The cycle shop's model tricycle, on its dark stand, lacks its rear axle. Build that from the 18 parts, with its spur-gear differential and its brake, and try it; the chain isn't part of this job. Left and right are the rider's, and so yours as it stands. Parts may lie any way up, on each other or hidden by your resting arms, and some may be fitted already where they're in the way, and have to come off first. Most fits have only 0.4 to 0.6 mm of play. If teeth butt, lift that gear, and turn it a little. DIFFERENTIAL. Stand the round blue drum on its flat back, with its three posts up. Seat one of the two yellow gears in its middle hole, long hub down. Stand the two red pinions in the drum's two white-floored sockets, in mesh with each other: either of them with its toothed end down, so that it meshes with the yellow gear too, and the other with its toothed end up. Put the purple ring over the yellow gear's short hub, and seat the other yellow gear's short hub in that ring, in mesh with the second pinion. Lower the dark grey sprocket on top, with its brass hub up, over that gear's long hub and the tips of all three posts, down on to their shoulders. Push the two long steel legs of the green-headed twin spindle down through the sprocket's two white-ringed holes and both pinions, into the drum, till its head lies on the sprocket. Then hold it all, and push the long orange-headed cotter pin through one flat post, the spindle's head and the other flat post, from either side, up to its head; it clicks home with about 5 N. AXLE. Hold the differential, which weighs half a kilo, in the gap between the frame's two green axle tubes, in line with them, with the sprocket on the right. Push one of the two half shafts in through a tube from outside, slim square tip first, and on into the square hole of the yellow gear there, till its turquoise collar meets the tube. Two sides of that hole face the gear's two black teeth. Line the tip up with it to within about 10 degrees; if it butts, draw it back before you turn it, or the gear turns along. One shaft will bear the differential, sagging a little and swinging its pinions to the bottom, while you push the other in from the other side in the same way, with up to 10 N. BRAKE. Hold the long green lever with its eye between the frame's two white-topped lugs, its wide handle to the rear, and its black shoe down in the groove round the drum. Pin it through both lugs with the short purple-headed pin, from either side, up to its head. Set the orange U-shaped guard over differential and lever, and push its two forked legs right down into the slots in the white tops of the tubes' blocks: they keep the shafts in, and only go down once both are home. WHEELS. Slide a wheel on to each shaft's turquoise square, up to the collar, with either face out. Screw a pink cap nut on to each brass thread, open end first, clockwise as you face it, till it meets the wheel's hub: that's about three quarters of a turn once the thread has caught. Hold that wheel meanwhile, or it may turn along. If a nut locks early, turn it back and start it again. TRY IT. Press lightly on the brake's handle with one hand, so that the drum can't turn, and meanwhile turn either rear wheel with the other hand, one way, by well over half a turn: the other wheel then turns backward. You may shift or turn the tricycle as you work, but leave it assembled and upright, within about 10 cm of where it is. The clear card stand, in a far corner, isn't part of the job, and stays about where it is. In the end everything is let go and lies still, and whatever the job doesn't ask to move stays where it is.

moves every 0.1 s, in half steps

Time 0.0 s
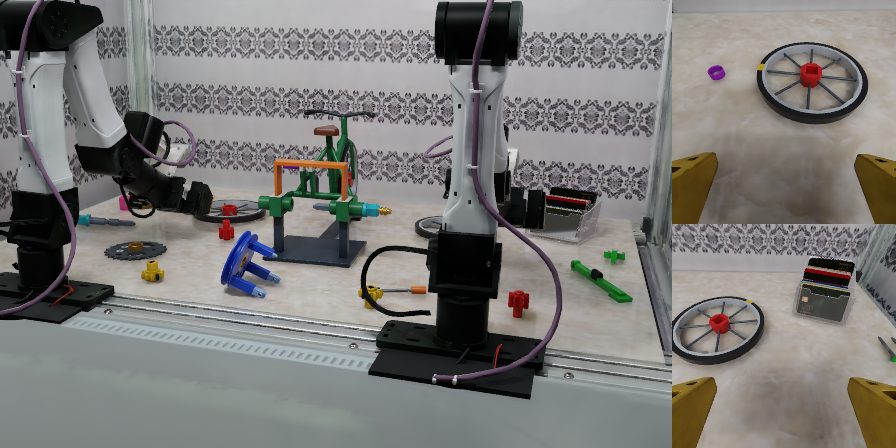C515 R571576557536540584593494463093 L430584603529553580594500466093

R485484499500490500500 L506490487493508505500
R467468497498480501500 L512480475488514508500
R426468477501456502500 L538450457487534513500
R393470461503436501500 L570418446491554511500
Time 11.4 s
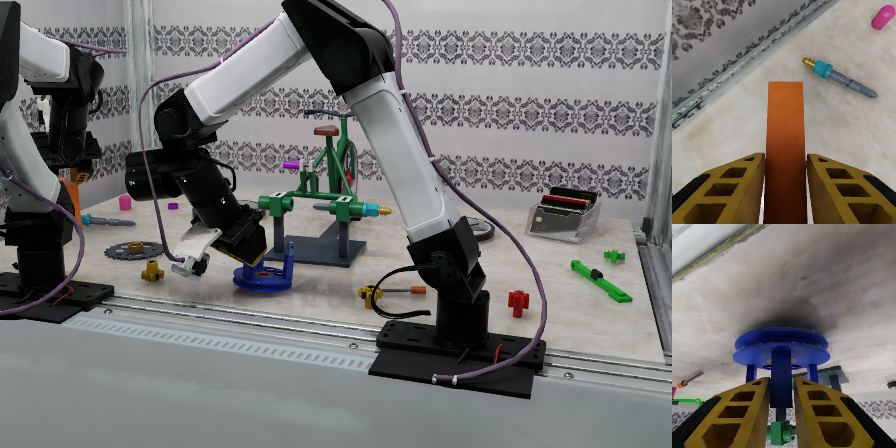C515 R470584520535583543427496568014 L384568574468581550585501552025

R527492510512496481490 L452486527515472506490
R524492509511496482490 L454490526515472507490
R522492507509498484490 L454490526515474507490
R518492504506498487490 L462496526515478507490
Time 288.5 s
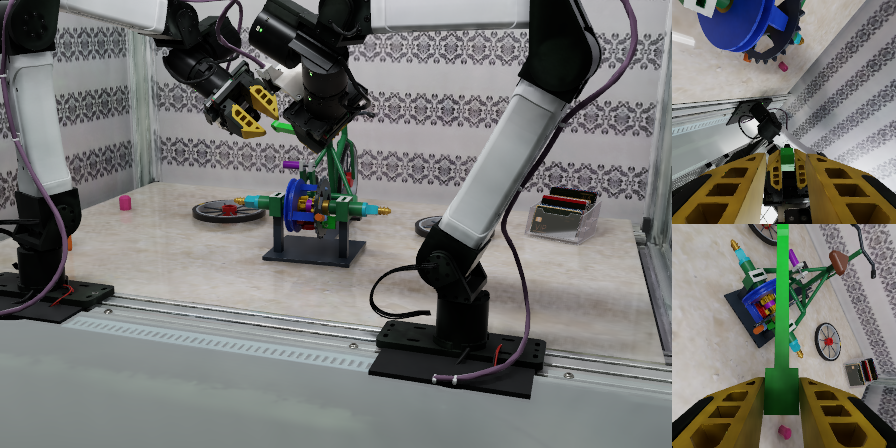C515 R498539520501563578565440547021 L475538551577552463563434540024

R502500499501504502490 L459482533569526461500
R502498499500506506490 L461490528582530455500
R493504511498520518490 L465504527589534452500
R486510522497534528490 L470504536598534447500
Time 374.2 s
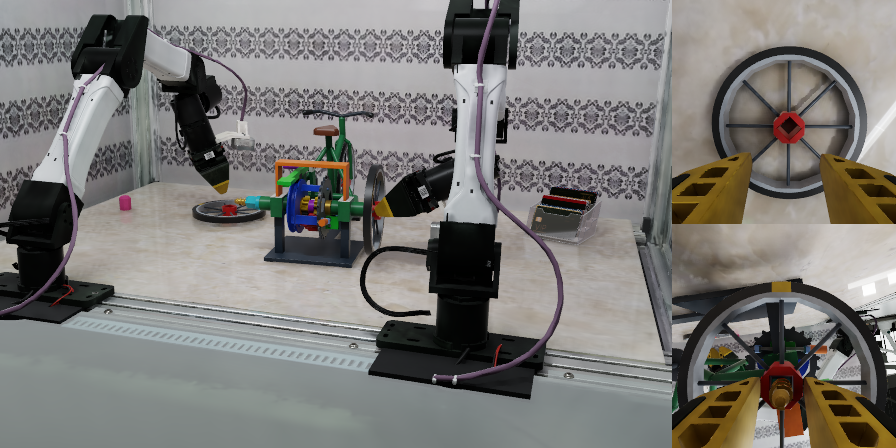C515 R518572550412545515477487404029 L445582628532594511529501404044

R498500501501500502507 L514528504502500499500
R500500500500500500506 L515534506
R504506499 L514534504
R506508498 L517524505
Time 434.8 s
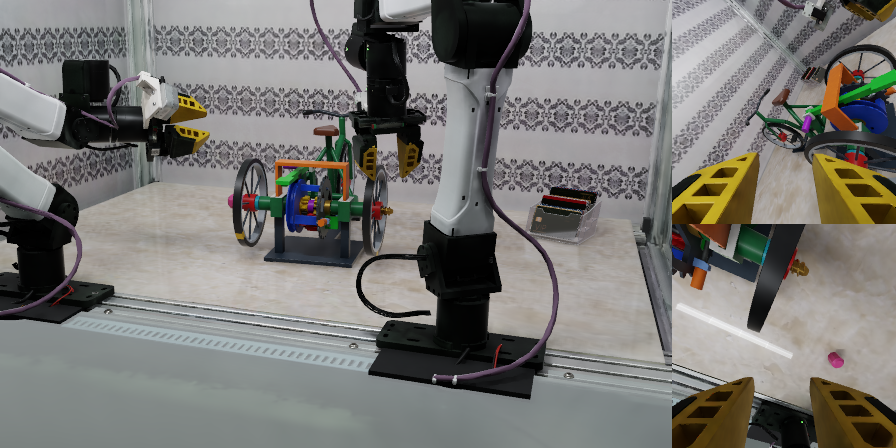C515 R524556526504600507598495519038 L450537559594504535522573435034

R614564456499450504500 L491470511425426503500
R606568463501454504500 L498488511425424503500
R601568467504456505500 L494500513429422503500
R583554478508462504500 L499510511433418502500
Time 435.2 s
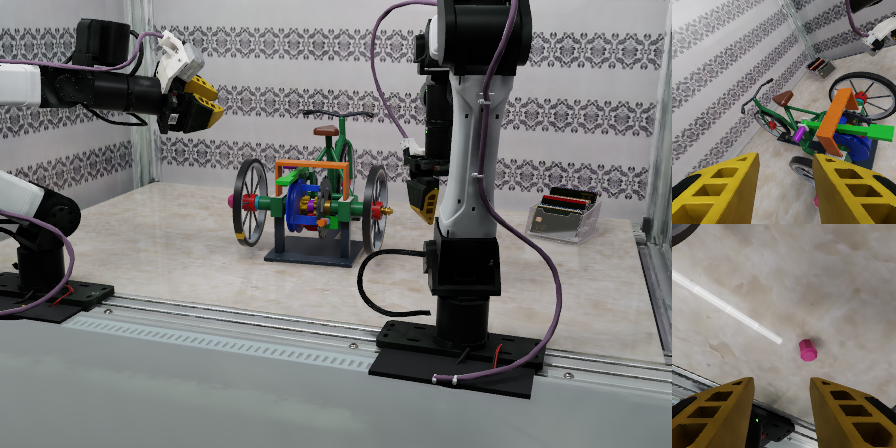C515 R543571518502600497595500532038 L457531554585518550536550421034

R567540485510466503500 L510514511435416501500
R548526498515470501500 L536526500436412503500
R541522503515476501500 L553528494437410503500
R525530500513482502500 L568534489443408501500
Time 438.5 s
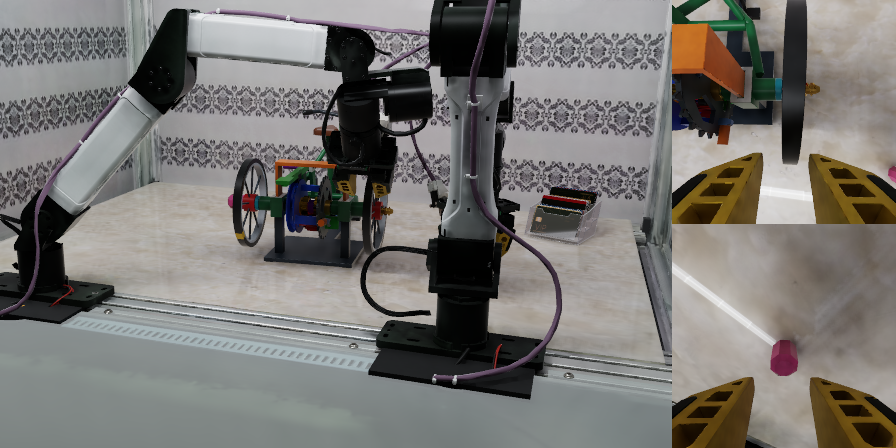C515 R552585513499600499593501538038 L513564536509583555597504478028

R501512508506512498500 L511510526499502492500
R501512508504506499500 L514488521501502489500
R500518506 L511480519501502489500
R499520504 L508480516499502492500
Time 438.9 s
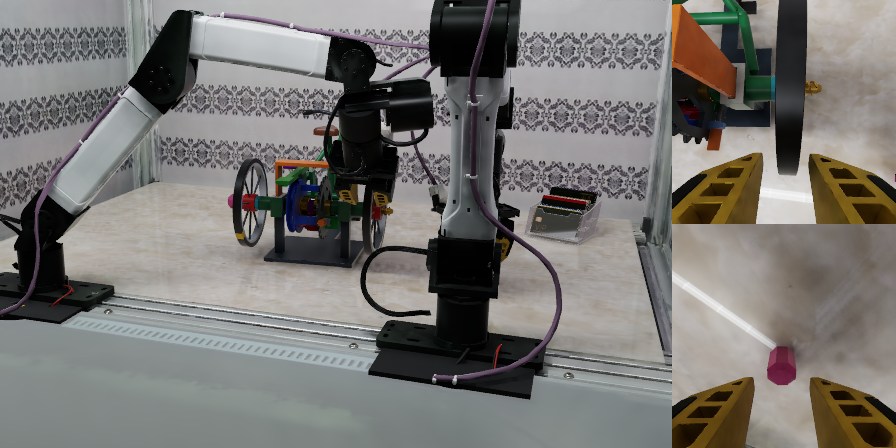C515 R552587514500600501593500536038 L513566537510583555597504478028

R499524504 L505480515499502492500
R499520504 L505480515499502492500
R499522503 L505480515499502492500
R498522501 L502480512500502494500
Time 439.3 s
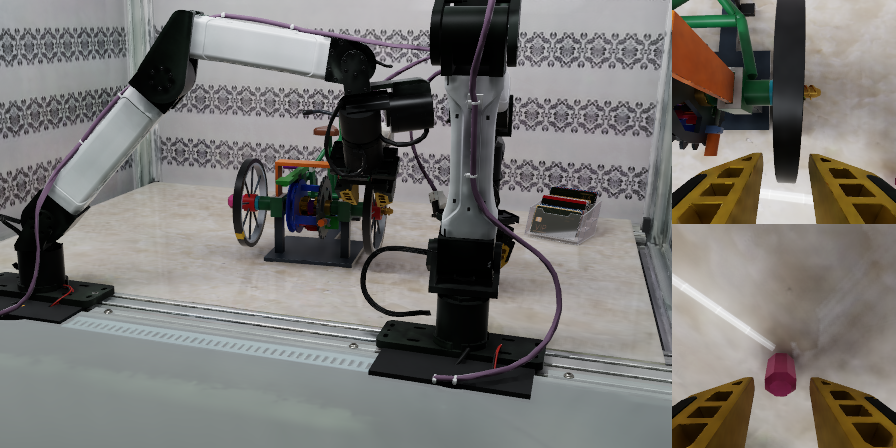C515 R552590514500600502593499536038 L514567538510583556597503477028

R497522497 L502478506500502494500
R497518499 L502480499500502494500
R498512501 L501488497
R499508503
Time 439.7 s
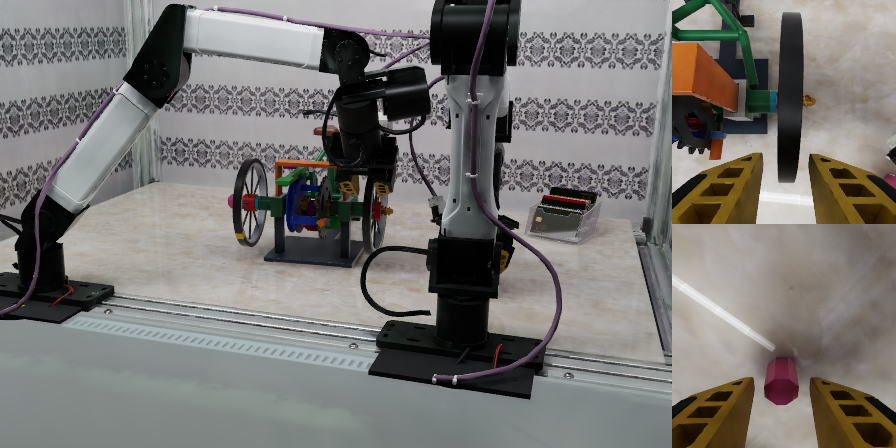C515 R552591514500600503593499536038 L514563539514582556597500477028

R498506501 L499506498
R497506499496504499500 L499508498
R497506499 L499506498
L501504497
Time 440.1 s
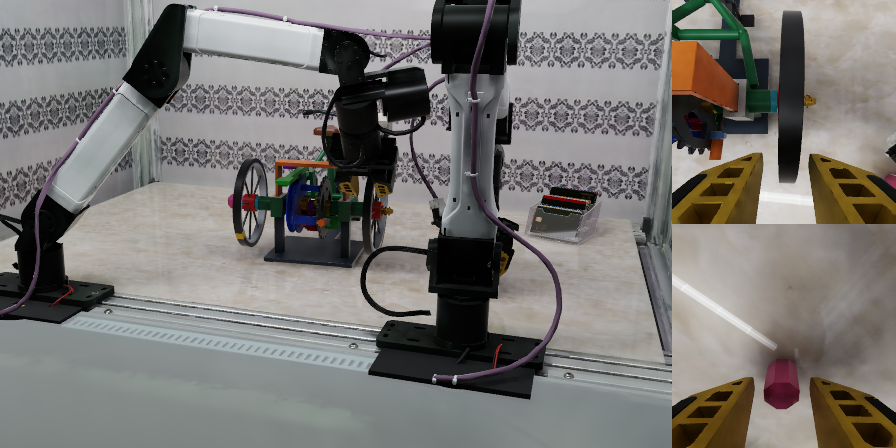C515 R552592513500600501594500534038 L514563539513582556597500477028

L501504497
L501504497
hold
hold
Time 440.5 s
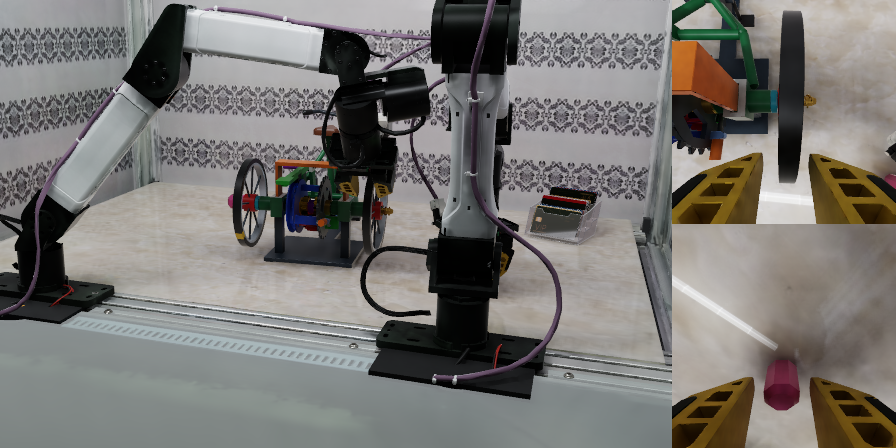C515 R552592513500600501594500533038 L514563539513582556597500477028

hold
R500498500500498500462 L500502500498500501471
R500498500500498500462 L500502500498498501471
R500498500500498500479 L499502498498500501489
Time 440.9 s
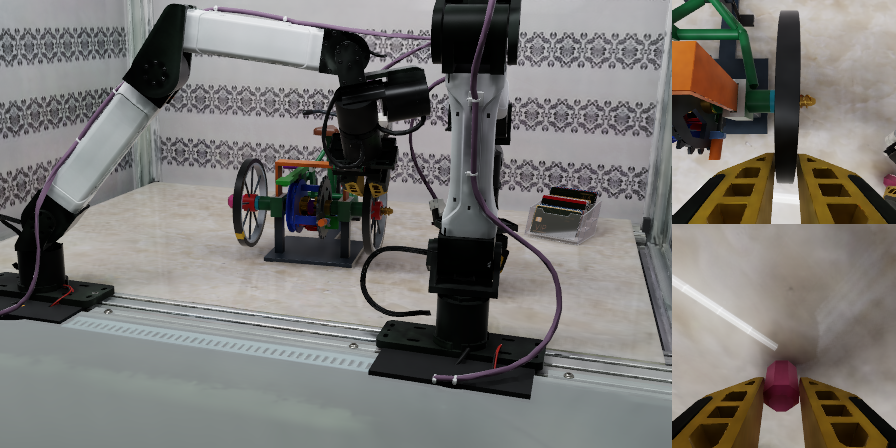C515 R552592514500600501594500533022 L514563539514582556597500477012

R502498499500498500478 L499502498498500501488
R500498500500498500478 L501502497498500501488
hold
hold
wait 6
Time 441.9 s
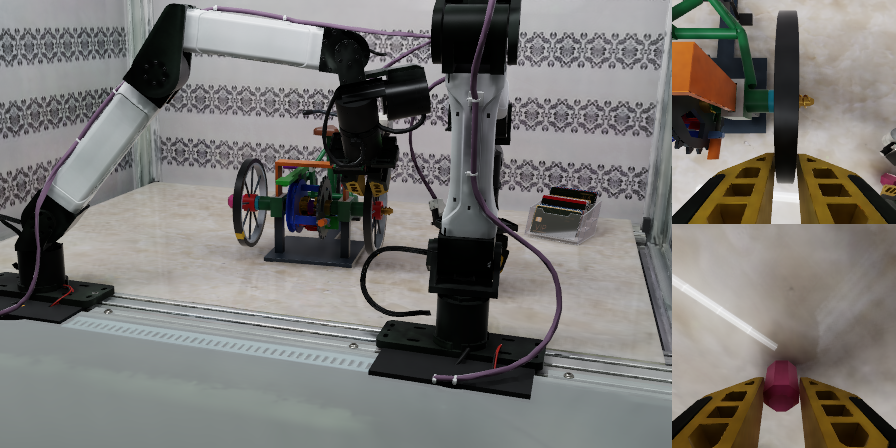C515 R552592514500600501594500534023 L515563539514583555597499477012

hold
hold
L499504503
L499504503
L497504503
L498502501
hold
hold
L497502503
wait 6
R501480496498502501490 L477506508502498512490
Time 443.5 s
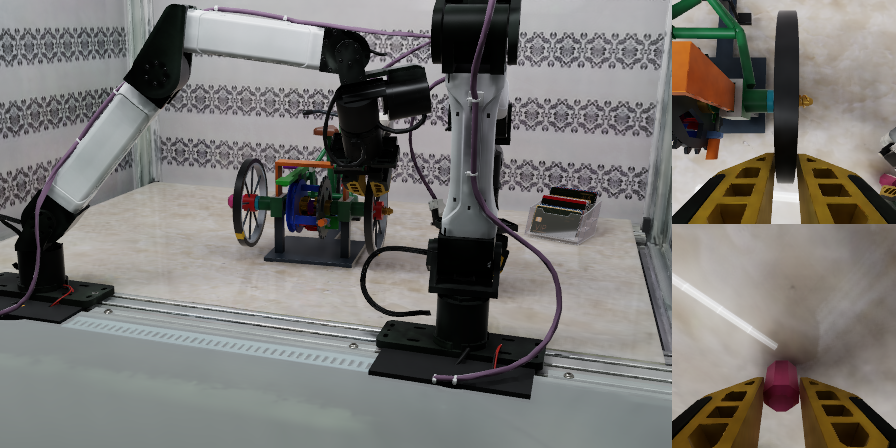C515 R552592513499600500594501534023 L515563539514583555597499477012

R499460492496500501490 L457508517503496522490
R501444497 L442510522505496528490
R502436499502500499490 L431512526505496534490
R501458496 L413514530506498542490
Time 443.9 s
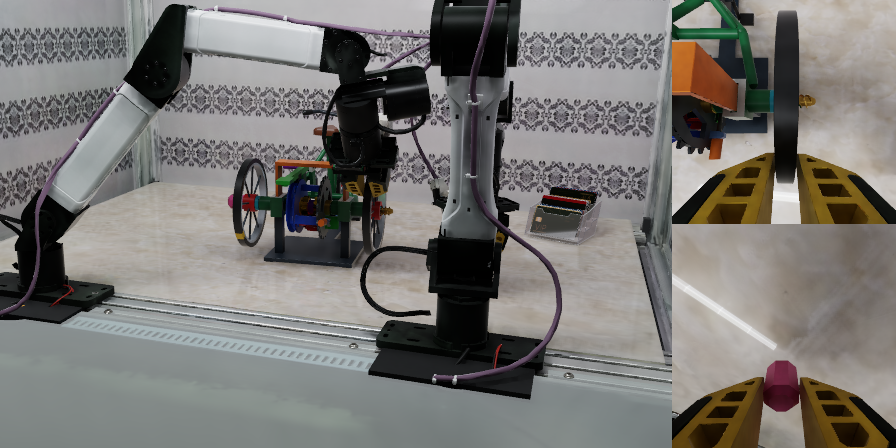C515 R552584515500600502594499534023 L514563539513583555597500476012

R498480488 L395516532508498548490
R497496486 L393516528507500546490
R499500490 L390518523507502546490
R501500496 L385518523506504549490
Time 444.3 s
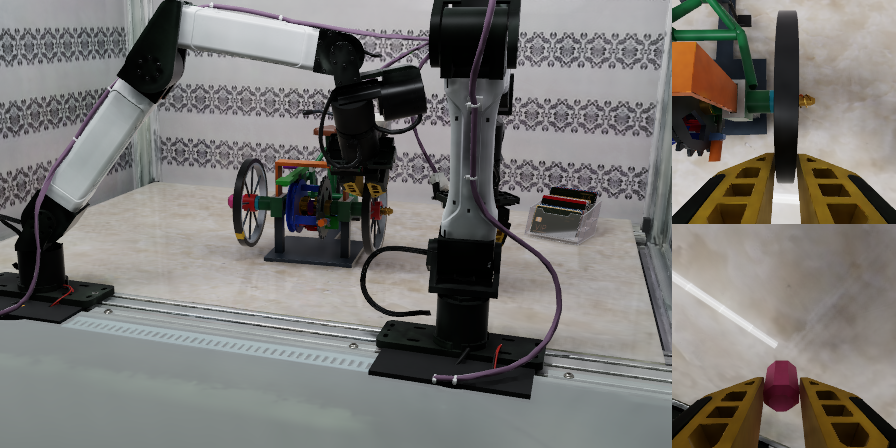C515 R552582514499600501594500534023 L514563539516582555597498474012

L382518520507504551490
L378520519506506553490
L375520518504508556490
L371520517505508557490
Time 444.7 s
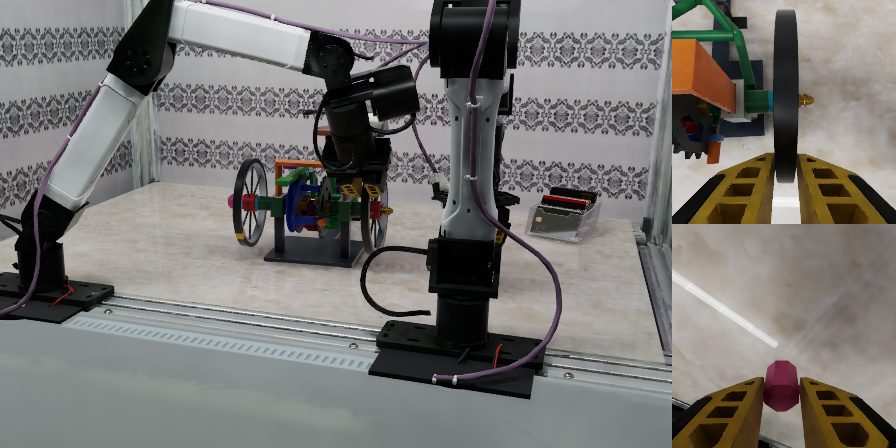C515 R552582514499600501594500534023 L513564539520581556596495472012

L366520517504508560490
L361520514504510560490
L359522515505510562490
L357522516505510562490
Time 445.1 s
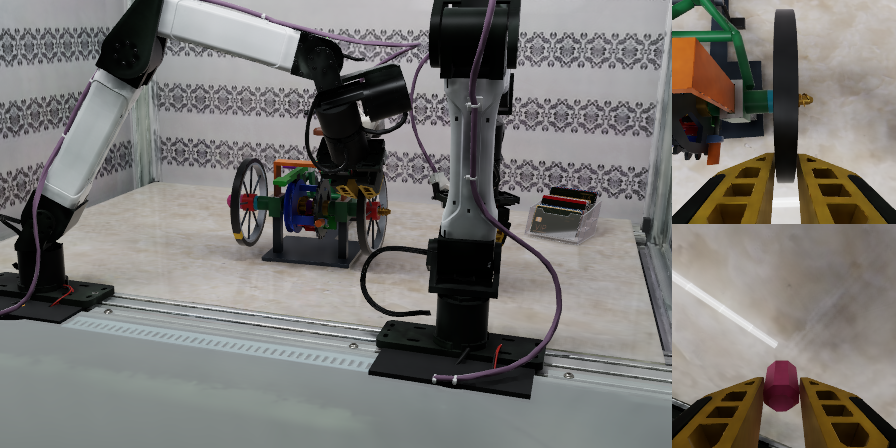C515 R552582514499600501594500534023 L512564537524580555594495467012

L358522517503508563490
L356524518505508562490
L356524518505508564490
L359524521505506564490
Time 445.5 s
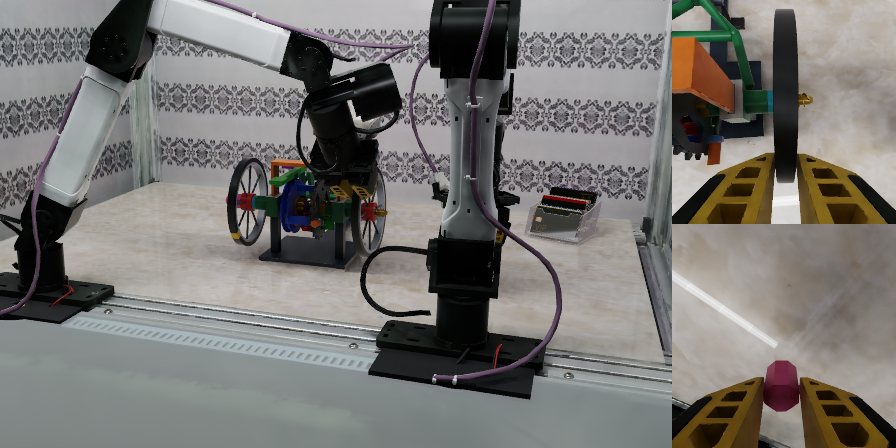C515 R552582514499600501594500534023 L510564536526580554593495463012

L358524524505506564490
L355526523505508564490
L355526523505506564490
L356526524505506564490
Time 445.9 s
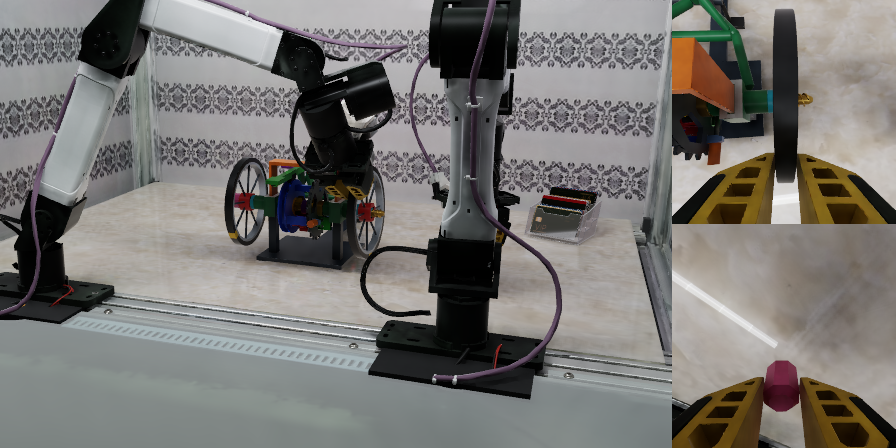C515 R552582514499600501594500534023 L509564536528580553592495460012

L359526528507504563490
L354528525507504563490
L357528528507502563490
L360526529507502563490
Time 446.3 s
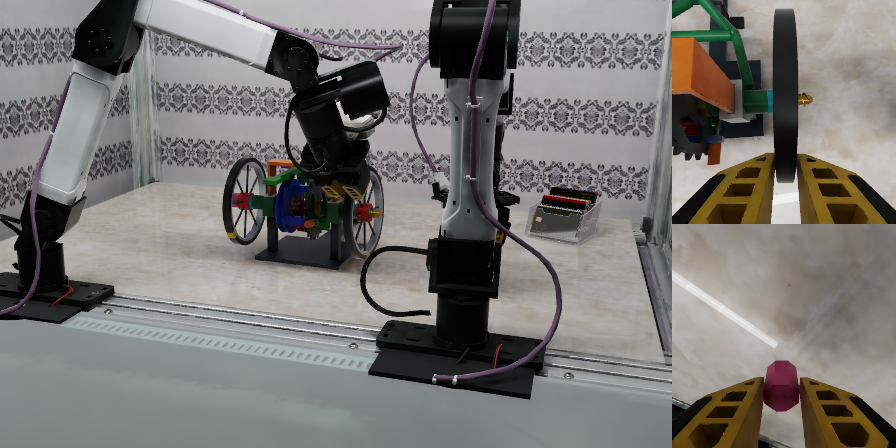C515 R552582514499600501594500534023 L507564535529581552591495458012

L364526530506498561490
L368528529506498561490
L392522525505496551490
L414518521504496543490
L430516518502496537490
L430516518502496537490
L439512515500496532490
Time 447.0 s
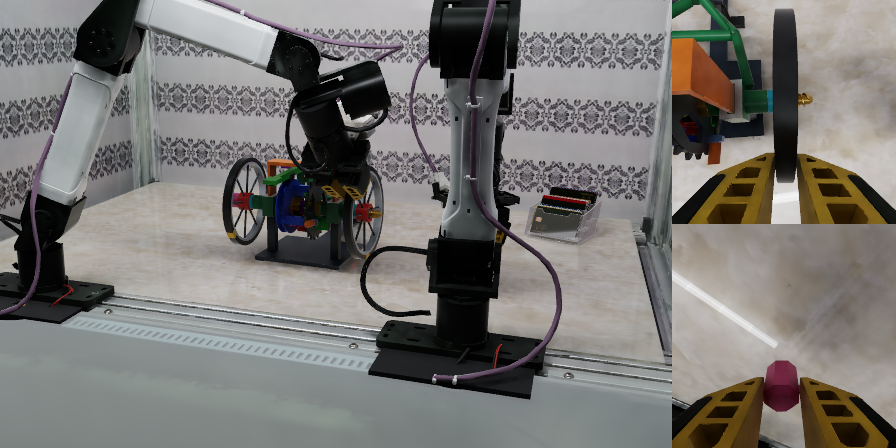C515 R552582514499600501594500534023 L507564535528581552591495458012

L449510511501498527490
L456508509500500523490
L461506505500500519490
L467504503500500517490
L473502501499502515490
L478500499498502511490
L482498498497502510490
L484498497499502509490
L484498497499502509490
L484498497499502509490
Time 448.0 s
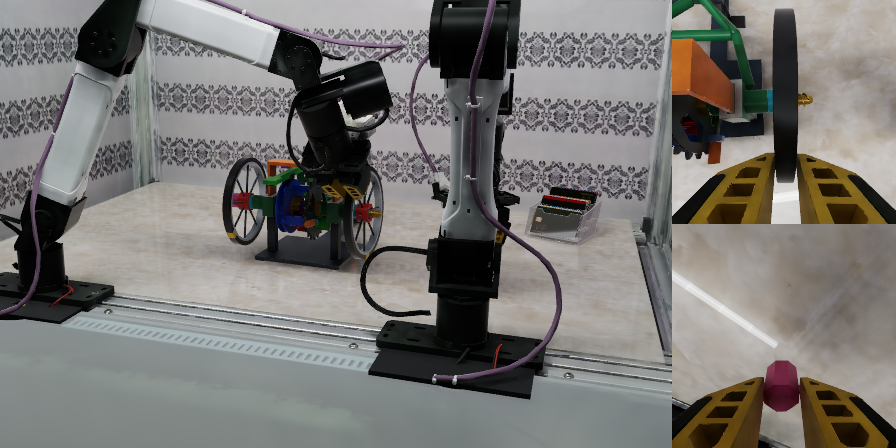C515 R552582514499600501594500534023 L507564535527581552591496459012

L484498497499502509490
L484498497499502509490
L484498497498502507490
L484498497498502507490
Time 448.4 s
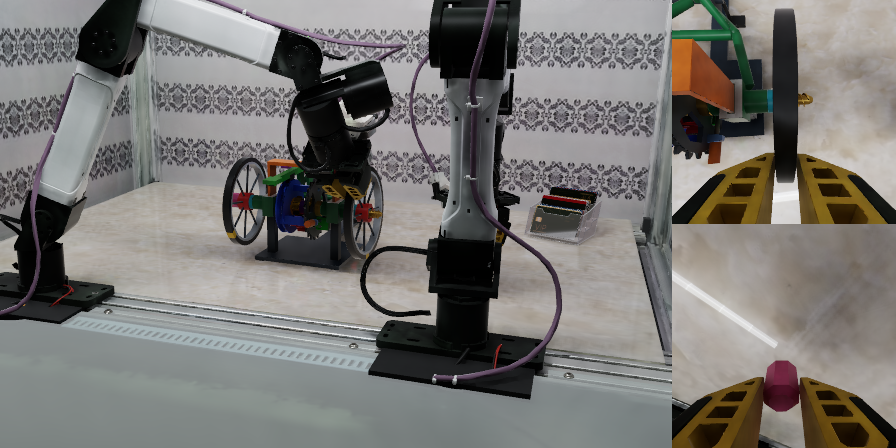C515 R552582514499600501594500534023 L508564535527581551591496459012

L484498497498502507490
L484498497498502507490
L467508514503498516490
L448516528507494525490
L428520538510492535490
L406524547513490544490
L387528552516490552490
L368532558517492560490
L367532557516492558490
L369532556516492558490
L369530556516490558490
L369530556517490560490
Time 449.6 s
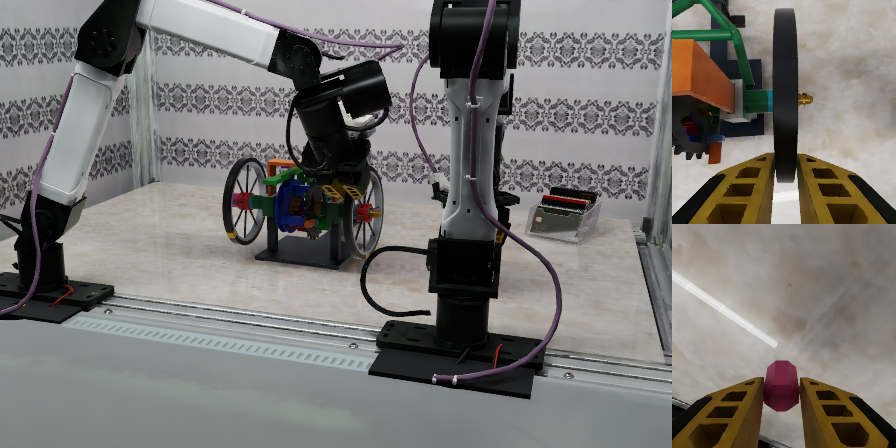C515 R552582514499600501594500534023 L507564535527581551591496458012

L369530556517490560490
L369530556516490558490
L369530556516490558490
L369530556517490560490
L369530556517490560490
L369530556516490558490
L369530556516490558490
L369530556516490558490
L369530556517490560490
L500500500500500500490
hold
L499500503
L497500503
R494496513515486499490 L496500506501496504490
R488492527529470498490 L496502506502494506490
R478484539549452496490 L498502505502494506490
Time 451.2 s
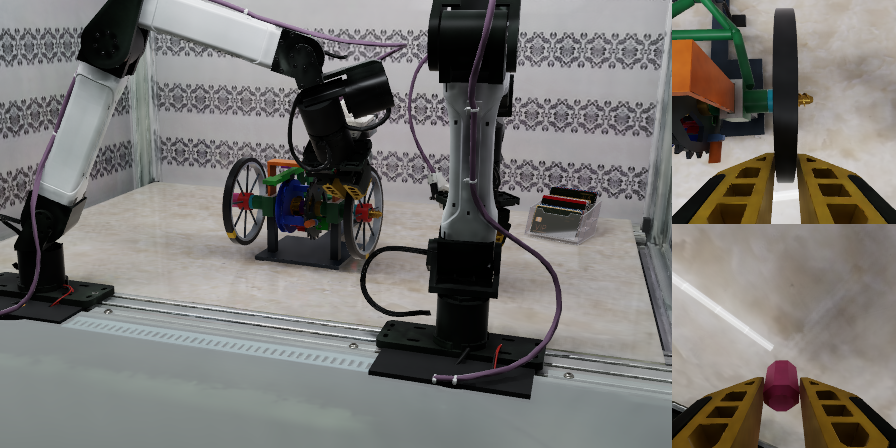C515 R552582514501600507592497540023 L508564535526582551591497459012

R468478554565438492490 L502500506501494504490
R456474562576426493490 L496502506
R451468568580420493490 L491502505502498499490
R450460575586416491490 L494502506502498499490
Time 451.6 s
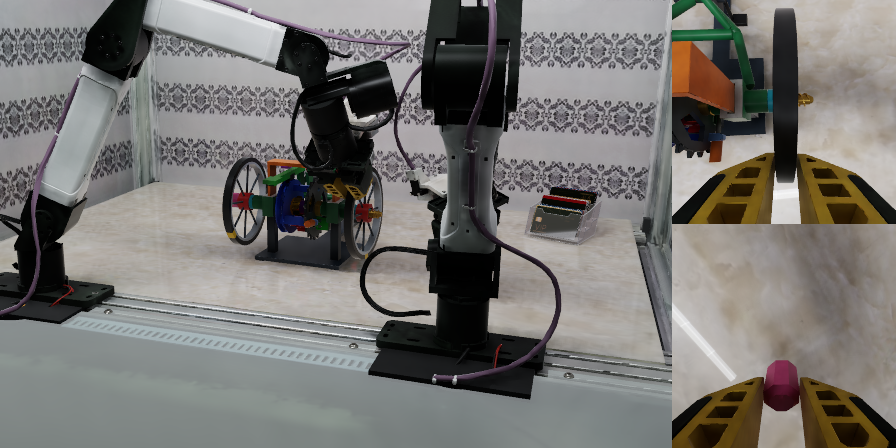C515 R547581517498593537574476563023 L508564535524582551592498460012

R447454578590414492490 L496502506503496501490
R447446578593412489490 L496502506
R448438577597412487490 L496502506
R448430577602410484490 L496502506
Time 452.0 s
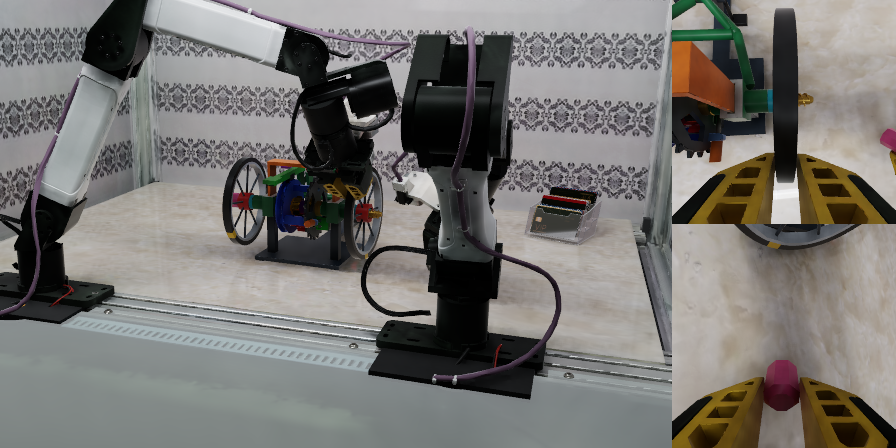C515 R540580523481574565546449572023 L508564535524582551592498460012

R446424571606410482490 L496502506
R446422565608408482490 L496502506
R444418559607408480490 L496502506
R444424551605408480490 L498502505
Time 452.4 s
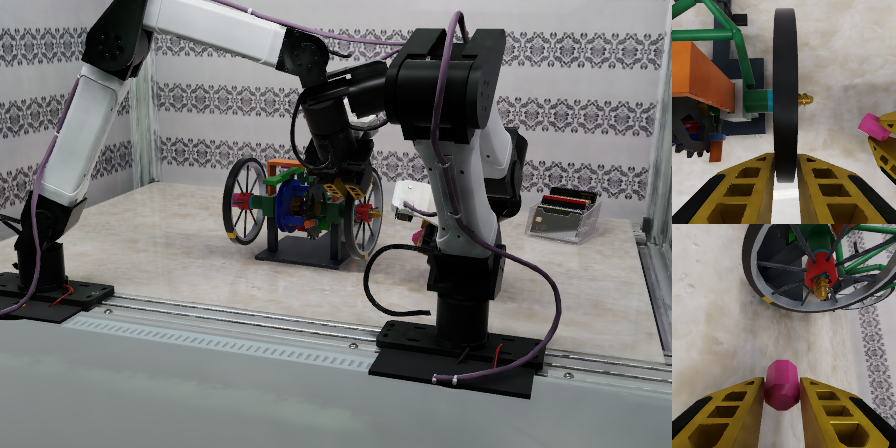C515 R534578531455547576518421559023 L508564535524582551592498460012

R443424543608410482490 L498502505
R447426535607412484490 L498502505
R447428529607414484490 L498502505
R457430528600422484490 L498502505
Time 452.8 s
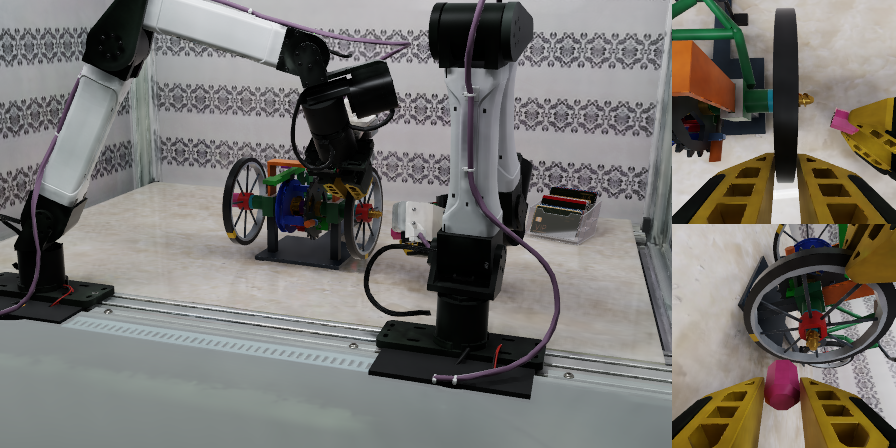C515 R527577536429522567502406533023 L508564535524582551592498461012

R465434533594430484490 L498502505
R476454534574446487490 L498502505
R483482529552460491490 L498502505
R488488515533474493490 L498502505
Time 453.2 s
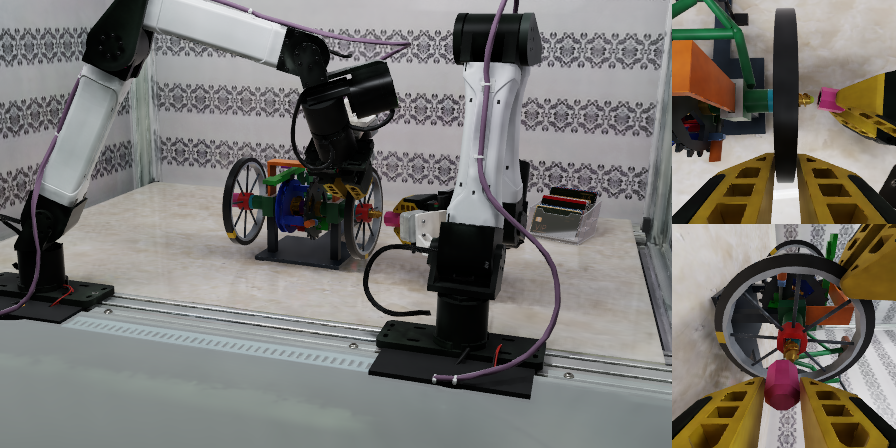C515 R525574543417508555494400504023 L508564535524582551592498461012

R491488505524482496490 L498502505
R491486499518486496490 L498502505
R491492499510486499490 L498502505
R491492499506488500490 L498500505
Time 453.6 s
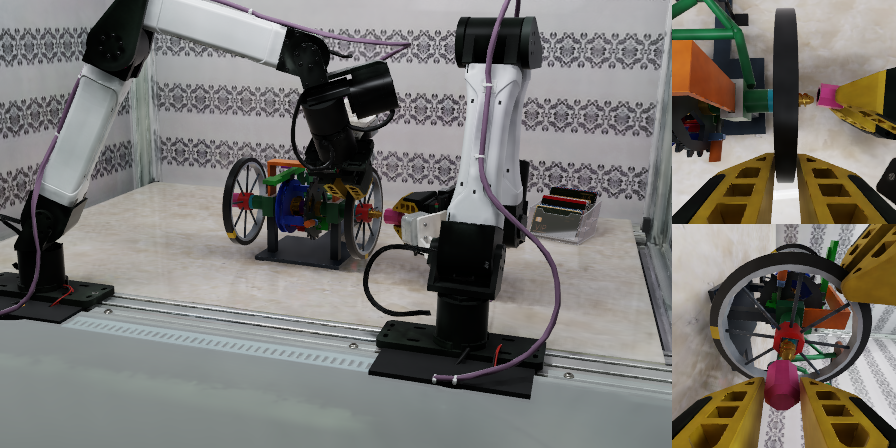C515 R525573543415506552491400497023 L508564535524582552592498461012

R491494499504488501490 L497500503
R493496498503492501490 L497502503
R495500498 L498502505
L497500503
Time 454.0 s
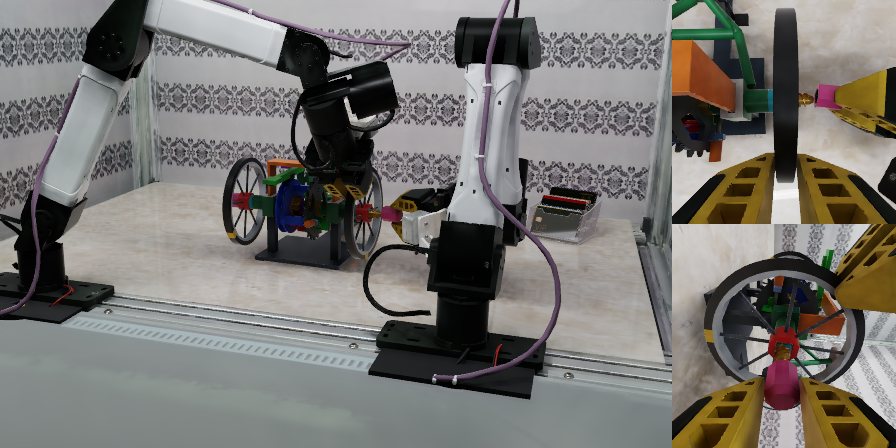C515 R524572543413505549491401494023 L508564535524582552592498461012

L497500503
L497502503
L497500503
L497502503
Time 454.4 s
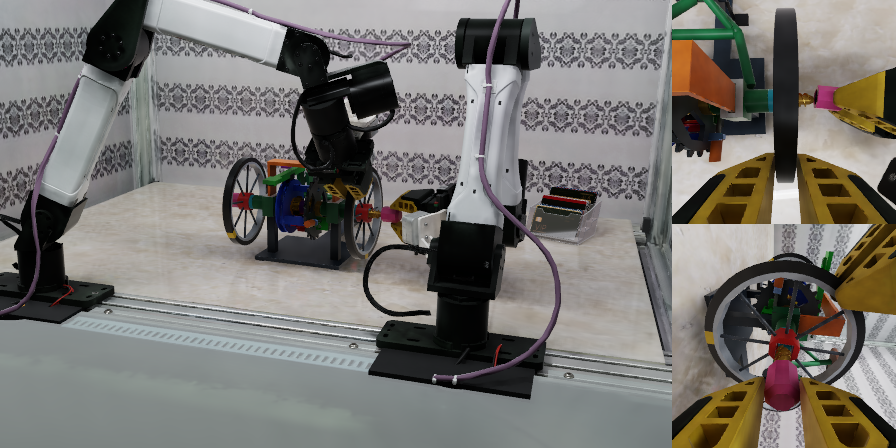C515 R524572543413505549492400495023 L508564535524582552592498461012

R501500502498500501507 L497500503
R498500501 L497500503
R498500501497498503500 L498500505
R496502499 L497502503
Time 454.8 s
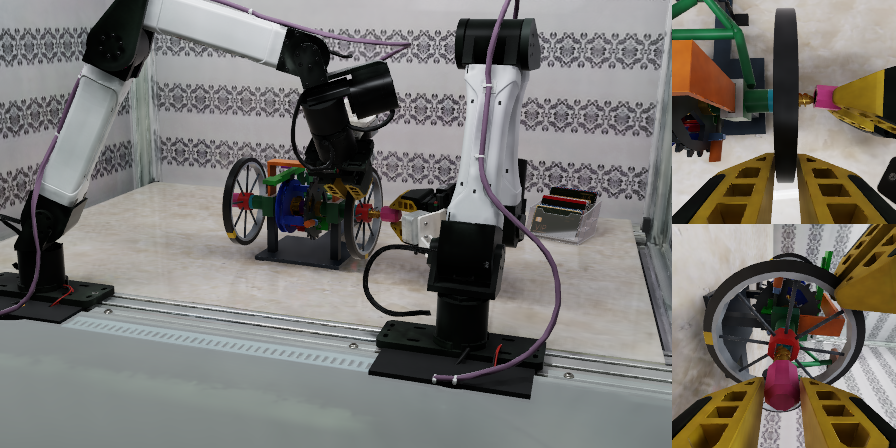C515 R524572543413504548493400496023 L508564535524582552592498461012

R496502499497498503500 L497500503
R494496500498496501500 L497500503
R494494502 L497500503
R494496502498496501500 L497500503
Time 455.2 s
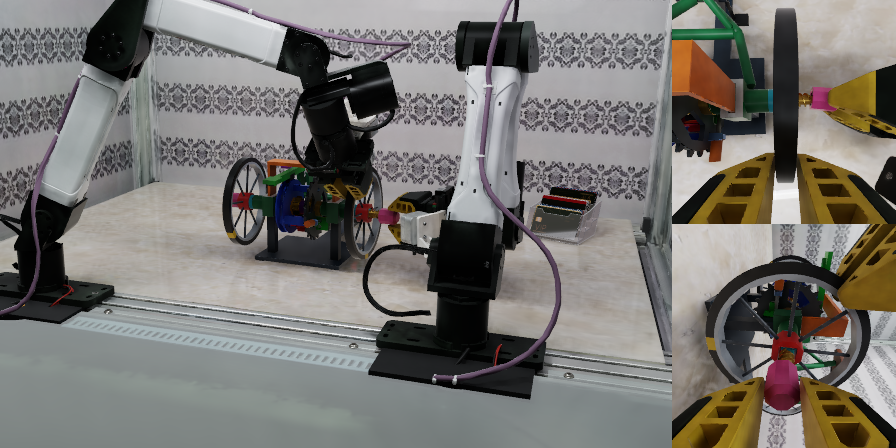C515 R523573543412504547494400498023 L508564535524582552592498461012

R494494502500494500500 L497500503
R492494503 L497500503
R492494503500496500500 L498500505
R492494503500496500500 L498500505
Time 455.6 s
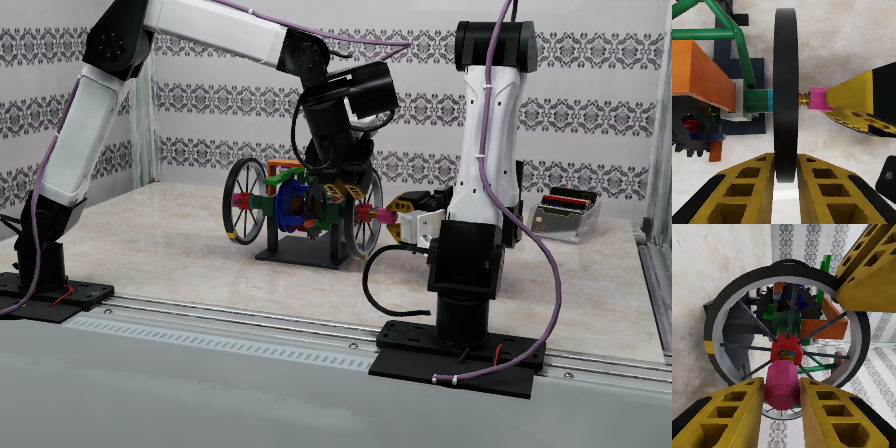C515 R522573543411504545495400499023 L508564535524582552592498461012

R491494503 L497500503
R491494505 L497500503
R491494505 L497500503
R491494505 L497502503
R491494503 L497500503
R491494505 L497500503
R491494505 L497502503
R491494505 L497500503
R491494505 L497500503
R491494505 L497502503
R495494504499498503500 L497500503
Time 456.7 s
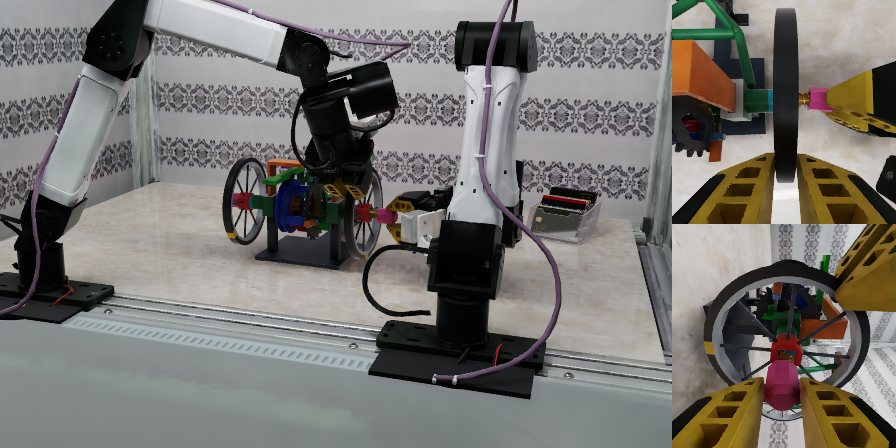C515 R522573543410504544496400500023 L508564535524582552592498461012

R499494503495500504500 L497500503
R499492503481500511500 L497500503
R499492503467502516500 L497502503
R497492503451502523500 L497502503
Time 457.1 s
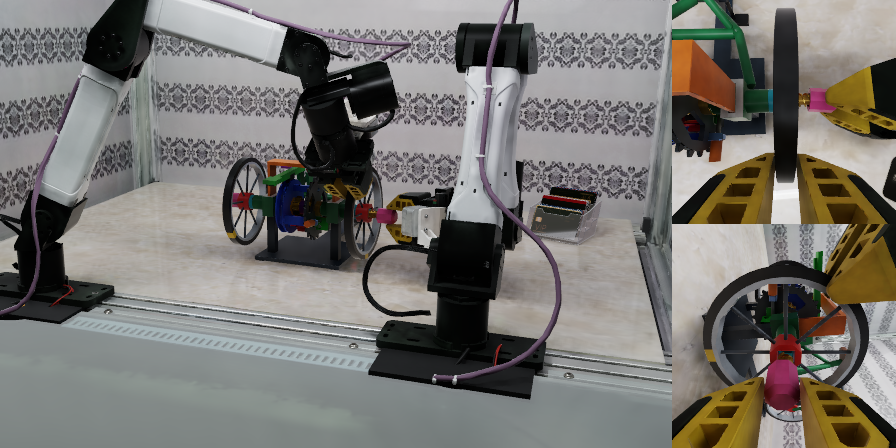C515 R522573543410503544502401511023 L508564535524582552592498461012

R495494504440502529500 L497500503
R496494506425502534500 L497500503
R494492506418502539500 L497502503
R493494509411502542500 L497502503
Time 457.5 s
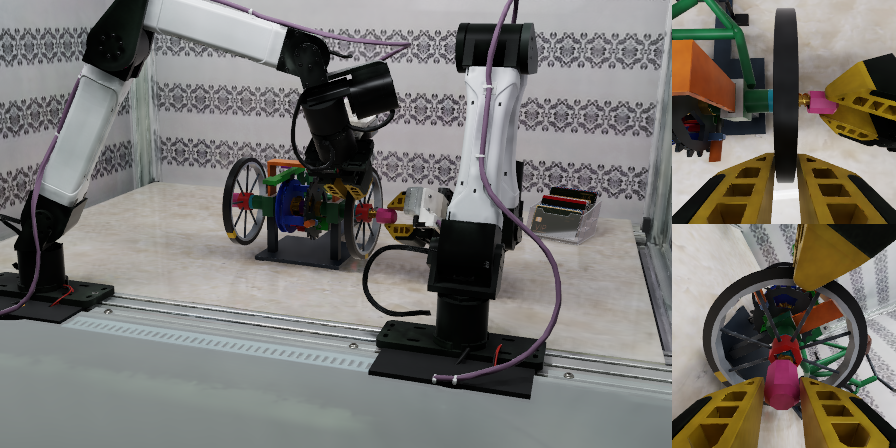C515 R522573543409503542518412545023 L508564535524582552592498461012

R491494511405502543500 L497500503
R491494511403502544500 L497500503
R491494511401502545500 L497500503
R493498509399504544500 L497500503
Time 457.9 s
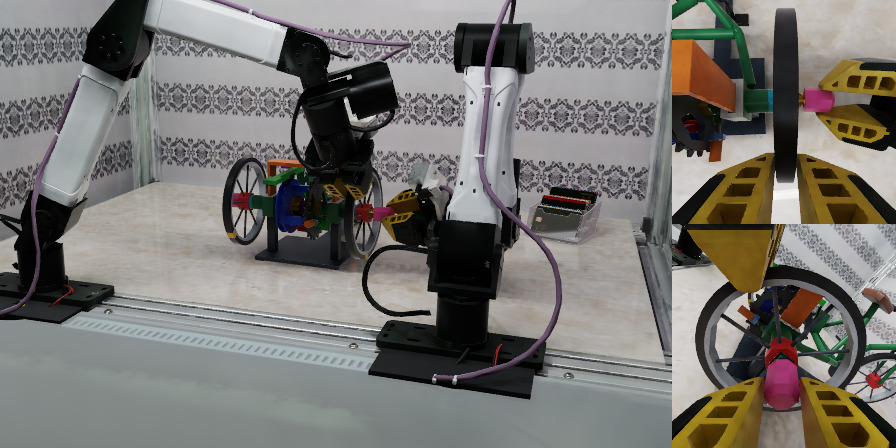C515 R521573544409503541533447578023 L508564535524582552592498461012

R496498506401504545500 L497500503
R498498505399504545500 L497500503
R498498505399504545500 L497500503
R498498505401504543500 L497500503
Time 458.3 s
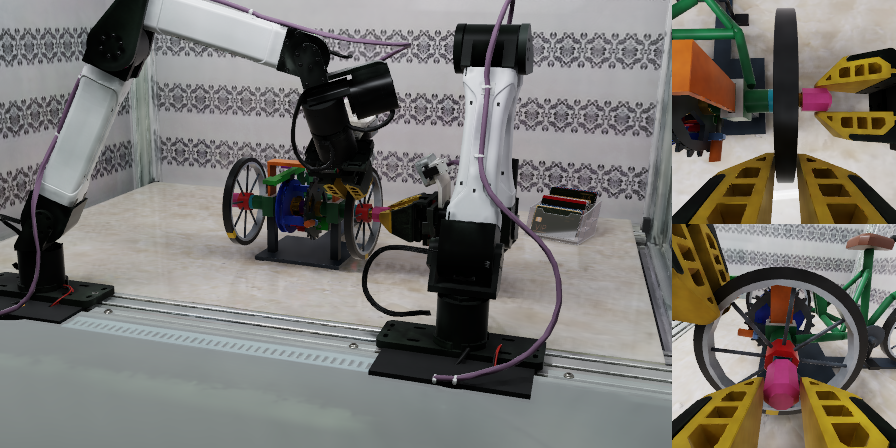C515 R520573544409503540540499592023 L508564535524582552592498461012

R499498504401504543500 L497500503
R499498504401504543500 L497500503
R499498504399504544500 L497500503
R499498504397506544500 L497500503
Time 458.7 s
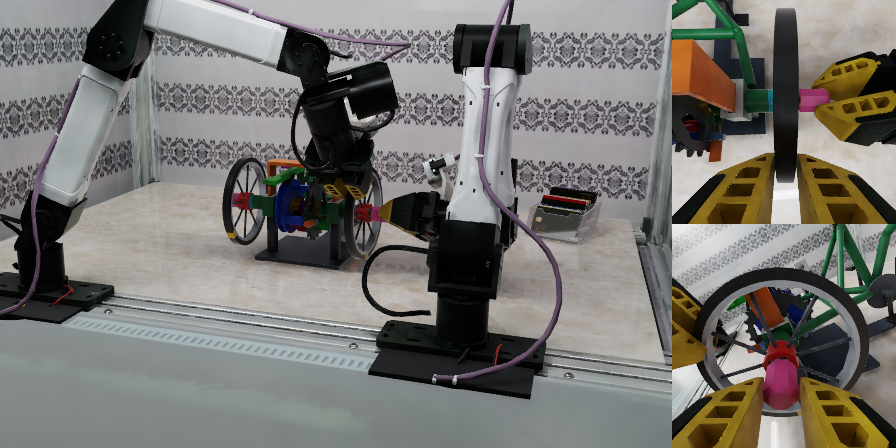C515 R520573544408502539536548580023 L508564535524582552592498461012

R501498504397506544500 L497500503
R499498504397506544500 L497500503
R499498504397506544500 L497500503
R501498504399506544500 L497500503
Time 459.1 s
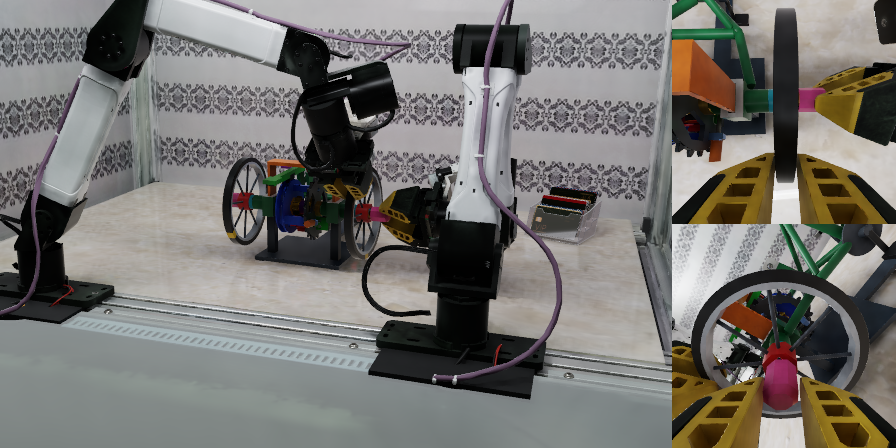C515 R519573543408502540521587544023 L508564535524582552592498461012

R501498502399504544500 L497500503
R499498504401504543500 L497500503
R499498504401504543500 L497500503
R499498503401504543500 L497500503
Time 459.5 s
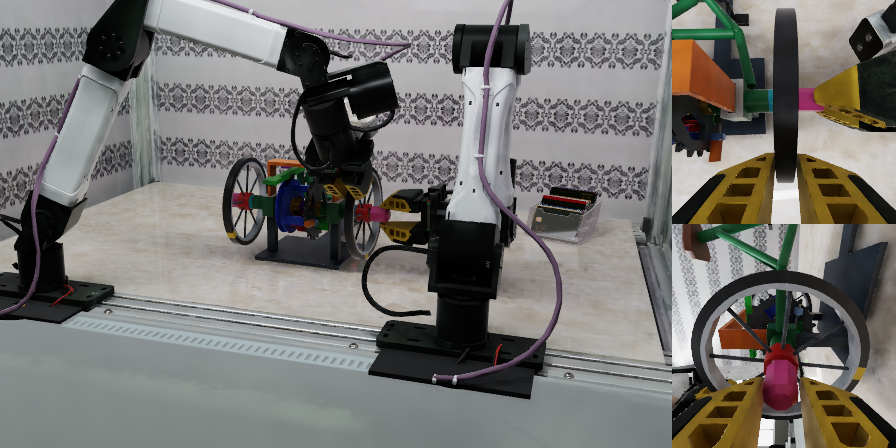C515 R519573543408502540501600496023 L508564535524582552592498461012

R499498503402504542500 L497500503
R499498503410504540500 L497500503
R499498503416504538500 L497500503
R501498504445504523500 L497500503
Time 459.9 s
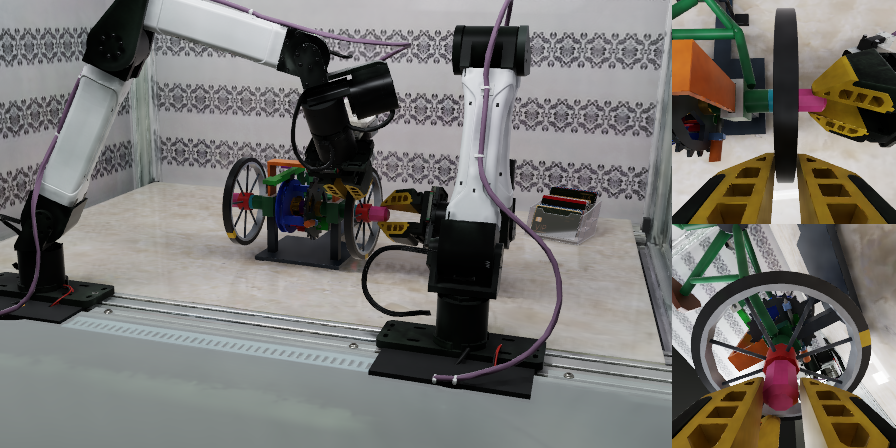C515 R519572544408502540482586453023 L508564535524582552592498461012

R501498504469502513500 L497500503
R501498502487502506500 L497500503
R501498502492502503500 L497500503
L497500503
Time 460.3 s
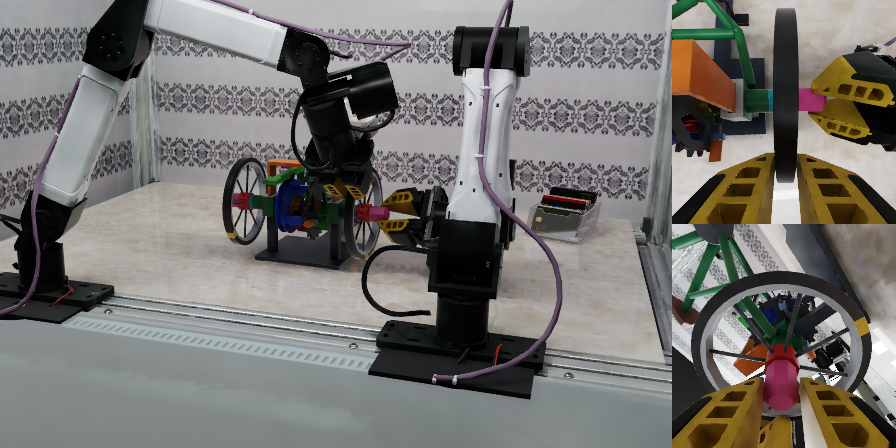C515 R519572544408502540478580444023 L508564535524582552592498461012

L497500503
L497500503
L497500503
L497500503
L497500503
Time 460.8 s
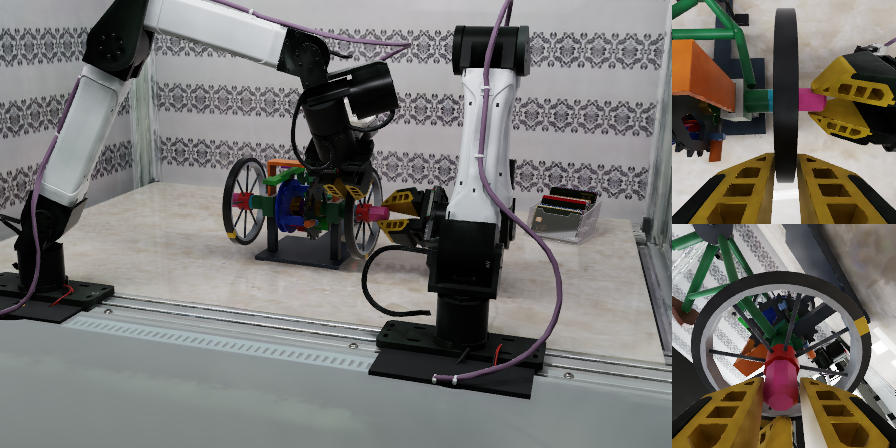C515 R519572544408502540478579444023 L508564535524582552592498461012

L497500503
L497500503
L497500503
L497500503
